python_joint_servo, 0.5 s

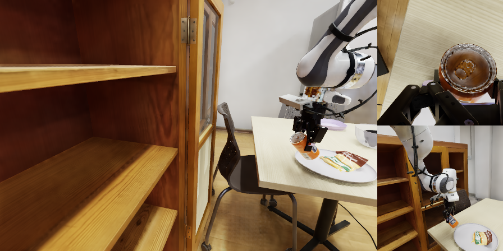R joints -33 26 12 -121 -2 147 85, 544 -195 105, 3 7 -100, 96 -28 1, 58. Camera 94 407 385, 90 -31 -31, -32 -95 0
arm.servo_j([-0.572, 0.454, 0.202, -2.118, -0.040, 2.558, 1.477])
arm.gripper.move(0.058)

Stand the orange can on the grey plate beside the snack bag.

arm.servo_j([-0.986, 0.624, 0.403, -1.905, 0.362, 2.263, 0.931])
arm.gripper.move(0.018)
